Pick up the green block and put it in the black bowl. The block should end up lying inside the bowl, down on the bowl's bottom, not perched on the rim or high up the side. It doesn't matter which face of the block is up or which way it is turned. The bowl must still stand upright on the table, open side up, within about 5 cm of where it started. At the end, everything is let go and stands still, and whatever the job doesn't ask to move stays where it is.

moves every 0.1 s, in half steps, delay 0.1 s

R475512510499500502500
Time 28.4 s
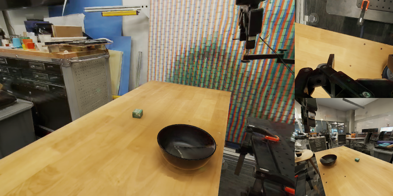C522 R578514378521597515472521406084e666425310

R448524519498500504500
R448524519
R434530525496500503500
R421532528494502504500
R410534534493502505500
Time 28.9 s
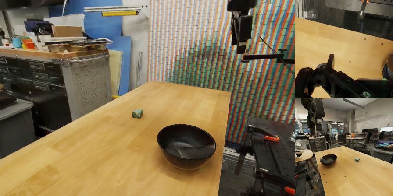C522 R572518380519597515473520406084e660422314

R423526529494502504500
R421528530494504504500
R415530532493504505500
R405534534494504508500
R422528526495502506500
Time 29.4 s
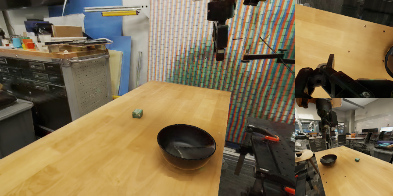C522 R559524385516598513473517405084e647418321

R420532527493502505500
R415532527493502505500
R406536532493502505500
R421528528493502505500
R419532529493500505500
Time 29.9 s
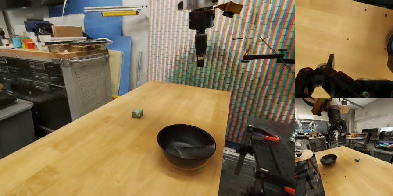C522 R546530390513599510472514405084e634417329

R415534532495500506500
R407538534495498506500
R422530526495498506500
R419534529493498505500
R415536532493498505500
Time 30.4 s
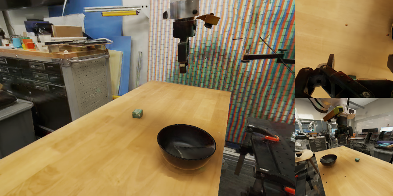C522 R534537394510599508471511405084e621419336

R407540534495498506500
R422534531495498506500
R421538530495498506500
R417540533495496506500
R409542535495496506500
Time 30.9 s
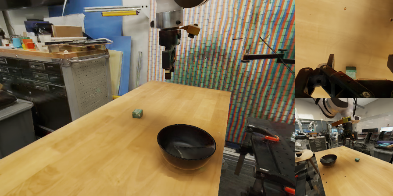C522 R522544399507600506471508405084e609423342

R423534529495496506500
R421540530495498506500
R418542531495498506500
R410546534495498506500
R423538529495496506500
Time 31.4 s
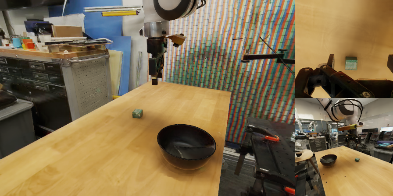C522 R510551403505600504471505404084e598429348

R421544528495496506500
R420548527495496506500
R420550527495498506500
R425546525495498506500
R437544524496498507500
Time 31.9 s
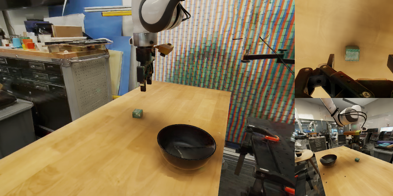C522 R499560407503600502472502404084e589437354

R447540521497498505500
R456534516
R462526513
R468520511
R471516510
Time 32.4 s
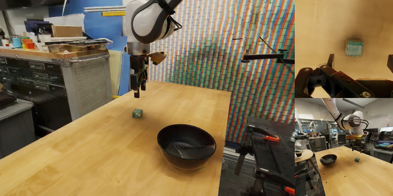C522 R493567410502600501472502404084e583443357

R473516509
R473516509
R473516509
R477510506
R479506505
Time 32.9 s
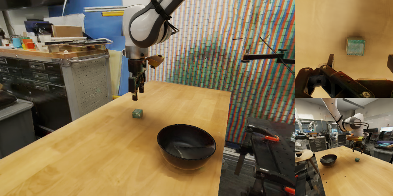C522 R491570411502600501472502404084e581446358

R480502504
R482498505
R483498503
R485498504
R487498503
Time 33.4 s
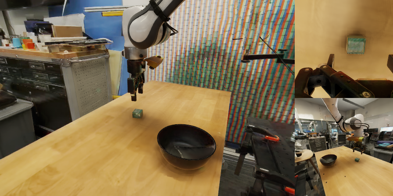C522 R490571411501600501472501404084e580447359

R492500503
R496500503
hold
hold
hold
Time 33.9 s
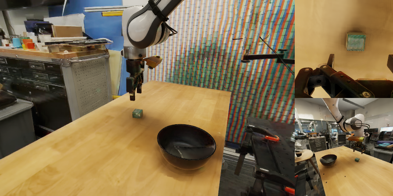C522 R489571411500600500473500404084e580448359

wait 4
R507518499
R512536499500504500500
R513560500
R514572498500508500500
R513572497500508500500
R510560498501508498500
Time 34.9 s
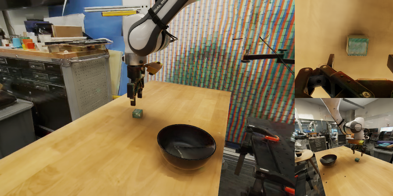C522 R489578411500600500472500404084e578451360

R510548498501506498500
R506534501501506498500
R504526502
R502522501
R499520502
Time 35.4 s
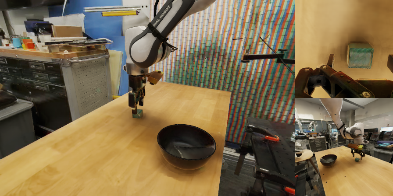C522 R490587411500600499471499404084e576455362

R499520502
R498522504
R498520504
R498514504502506501460
R498508504502506501460
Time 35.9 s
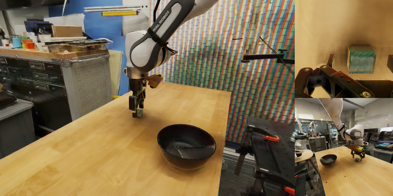C522 R491590411500600499471499404083e575456363

R499502502502506501460
R499500502503504499460
R500500500501504498460
R500500500501504498460
R500500500501502498460
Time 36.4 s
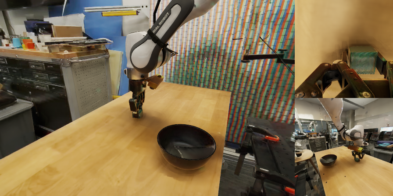C522 R490591411500600499470499405043e574457363

R502500501501500498460
R502500501501500498460
R502500501501500498460
hold
hold
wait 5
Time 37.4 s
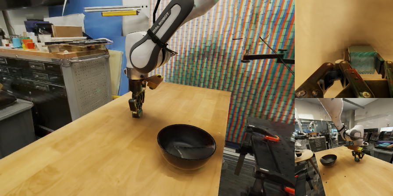C522 R490591411500600499469499405041e574457363

hold
R503470499
R504440496
R520406469
R537380443
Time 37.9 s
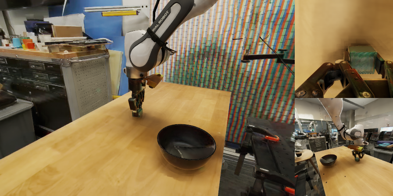C522 R490588411500600500469500405041e575455362

R556388418
R572408404
R581428399
R572452422
R571462424
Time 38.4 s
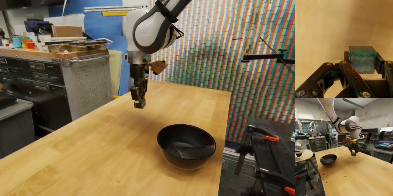C522 R495573400501600500469500405041e582443354

R569466423
R569466414
R557470425
R559468422502498505490
R560468418502498505490
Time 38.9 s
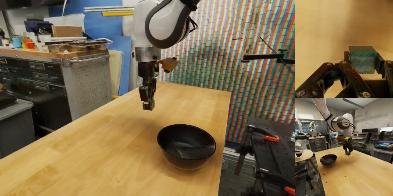C522 R503569388503600499468500405041e589434348

R566470412501498507490
R556474427501498507490
R560474425501500507490
R561476421502500505490
R566478412502500505490
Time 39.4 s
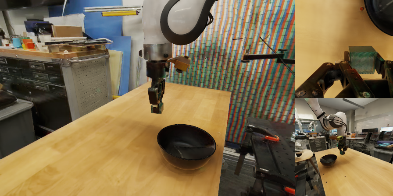C522 R511567375503600499469500405041e597428343

R556480427503498508490
R557482425503498508490
R561484425503500508490
R562486424502500505490
R556486432502498505490
